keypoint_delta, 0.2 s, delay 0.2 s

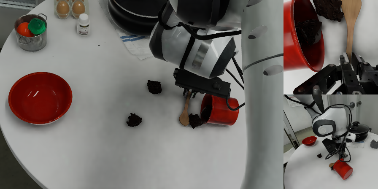R 269 845 609, 2 100 -2, -97 2 26, 9. Camera 862, 12 81 57, 99 -15 0

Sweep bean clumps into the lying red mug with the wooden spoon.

R511504506488500509505499503
